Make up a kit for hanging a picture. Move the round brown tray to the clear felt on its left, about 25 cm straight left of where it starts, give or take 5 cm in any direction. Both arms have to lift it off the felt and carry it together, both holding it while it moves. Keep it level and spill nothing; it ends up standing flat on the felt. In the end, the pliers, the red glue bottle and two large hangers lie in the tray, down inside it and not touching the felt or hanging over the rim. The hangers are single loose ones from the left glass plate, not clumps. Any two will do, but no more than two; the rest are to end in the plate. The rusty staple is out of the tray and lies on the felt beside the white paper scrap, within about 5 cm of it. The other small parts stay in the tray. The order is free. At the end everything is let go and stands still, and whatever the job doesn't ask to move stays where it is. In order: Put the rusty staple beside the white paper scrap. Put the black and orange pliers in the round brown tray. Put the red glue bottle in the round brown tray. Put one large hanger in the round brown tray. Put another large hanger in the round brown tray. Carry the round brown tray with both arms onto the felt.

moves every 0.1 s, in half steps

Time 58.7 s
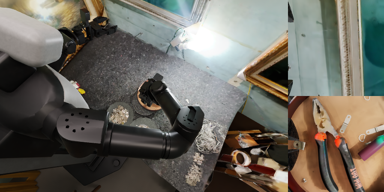C568 R503732330500600500582500442014e529619265 L451675453567524571573499431092e357675341

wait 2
R498502500500498500514
R498500500500500500505
R498472500
R498444500
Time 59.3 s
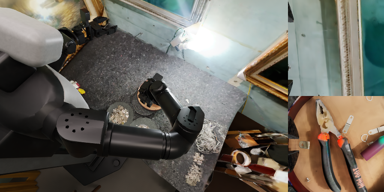C568 R502729329499600499582500442019e529619265 L451675453567524571573499431092e357675341

R478436505502486498500
R456444506502474498500
R418470502502456500500
R395492501502444500500
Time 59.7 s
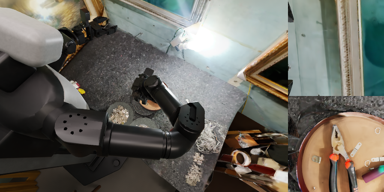C568 R491721329501600500593500462019e529617268 L451675453567524571573499431092e357675341

R382502496500438502500
R382504494500440502500
R386502495500442500500
R387504493500442500500
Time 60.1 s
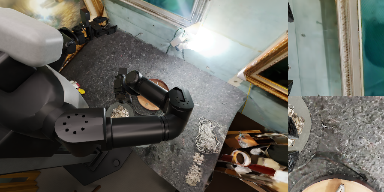C568 R468722329500600500600500505019e526621283 L451675453567524571573499431092e357675341

R411502494500454500500
R435502496500466500500
R472502498500482500500
R492500498
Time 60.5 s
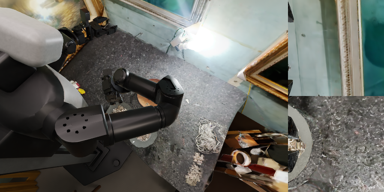C568 R457722328500600500597500525019e521624293 L451675453567524571573499431092e357675341

hold
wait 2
R502518500
R502536500
R499540496
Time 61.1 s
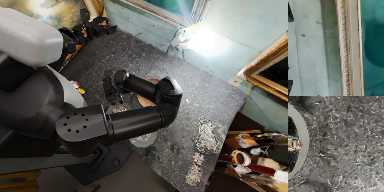C568 R457726328500600500597500525019e521625293 L451675453567524571573499431092e357675341

R499532496
R498522500
R498516500
R498508500
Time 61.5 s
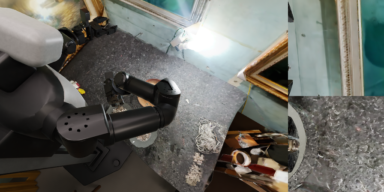C568 R457730328500600500597500525019e520627293 L451675453567524571573499431092e357675341

hold
hold
hold
R498500500500500500489
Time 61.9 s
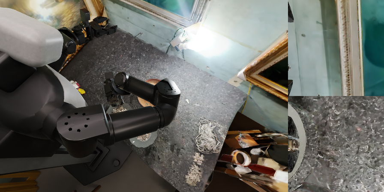C568 R457731328500600500597500525017e520628293 L451675453567524571573499431092e357675341

R498500500500500500489
R500500500500500500492
R500500500500500500495
R500500500500500500495
R500500500500500500495
R500486500
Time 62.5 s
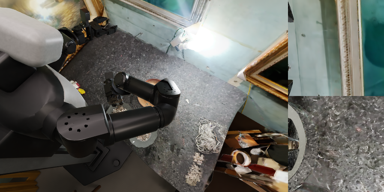C568 R457730328500600500597500525013e520627293 L451675453567524571573499431092e357675341

R500472500
R501452504
R503442505
R503462507
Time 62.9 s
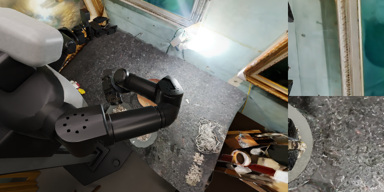C568 R457722328500600500597500525013e521624293 L451675453567524571573499431092e357675341

R501486504
hold
hold
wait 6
R534500502500512500490
